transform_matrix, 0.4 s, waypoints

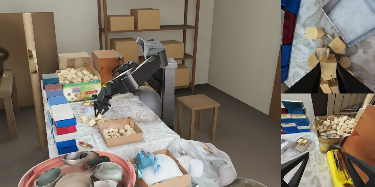R 400 -215 196, 93 0 -37, 1 -100 3, 99. L 504 270 55, 37 -1 -93, -72 -64 -27, 33. Base. Camera 390 1968 816, -9 -94 -34, -100 9 0
right matrix: 0.370 0.007 0.929 0.400 0.028 -1.000 -0.003 -0.215 0.929 0.027 -0.370 0.196; gripper: 0.099
left matrix: 0.594 -0.716 0.367 0.504 -0.766 -0.643 -0.014 0.270 0.246 -0.272 -0.930 0.055; gripper: 0.033
base: 0.000 0.000 0.000

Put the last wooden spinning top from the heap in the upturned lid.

right matrix: 0.369 0.009 0.930 0.400 0.029 -1.000 -0.002 -0.215 0.929 0.028 -0.369 0.196
left matrix: 0.598 -0.714 0.363 0.505 -0.766 -0.642 -0.001 0.272 0.234 -0.278 -0.932 0.057; gripper: 0.026
base: 0.000 0.000 -0.001
